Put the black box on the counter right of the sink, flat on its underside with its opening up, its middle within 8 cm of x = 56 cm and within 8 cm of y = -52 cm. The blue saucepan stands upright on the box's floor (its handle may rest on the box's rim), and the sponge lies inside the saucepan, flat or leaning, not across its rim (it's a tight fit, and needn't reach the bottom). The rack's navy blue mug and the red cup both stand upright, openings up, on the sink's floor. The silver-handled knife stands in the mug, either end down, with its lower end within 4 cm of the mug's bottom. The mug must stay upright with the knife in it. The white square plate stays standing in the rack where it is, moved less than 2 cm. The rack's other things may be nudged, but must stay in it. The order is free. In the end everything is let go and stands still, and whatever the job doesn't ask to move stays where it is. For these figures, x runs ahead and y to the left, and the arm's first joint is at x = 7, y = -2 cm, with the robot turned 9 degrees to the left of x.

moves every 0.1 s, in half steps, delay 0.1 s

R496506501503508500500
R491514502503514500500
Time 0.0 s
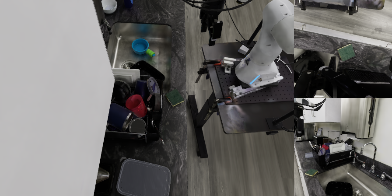C563 R556645386509598480514479403087e669566410

R482528506508528501500
R476540508511540502500
R473548510514548502500
R472552513515552504500
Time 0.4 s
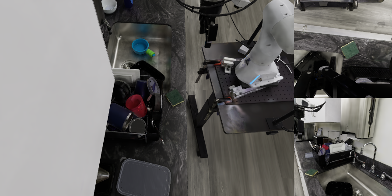C563 R553649386505598482499482402087e668565408

R471552514515554504500
R472552516515554504500
R470552517517554502500
R470552517516556501500
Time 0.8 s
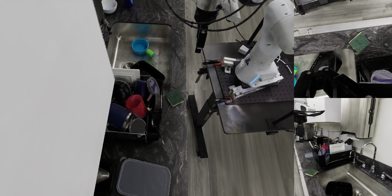C563 R549656387500599488474488404087e666564404

R470554517517556502500
R471556514517554502500
R470564510517554502500
R472568506517554502500
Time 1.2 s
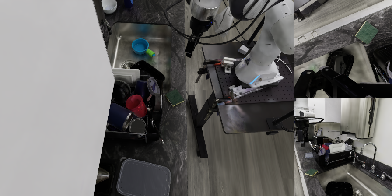C563 R544663388496600495449494414087e661563400

R473578498517554502500
R473586490517552502500
R480566493514538502500
R484568485511532502500
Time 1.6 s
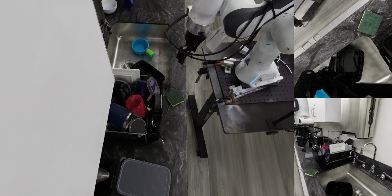C563 R540675385495600503429498429087e653561396

R484572479510530503500
R486580471511530504500
R490586463510526503500
R492588456507520502500
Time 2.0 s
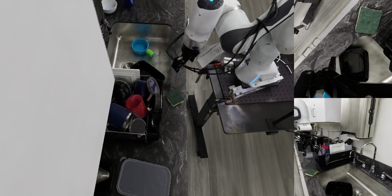C563 R539685380493599508420500439087e643560394

R492586453507518502500
R493564468504512502500
R495564466504510502500
R493564460504510502500
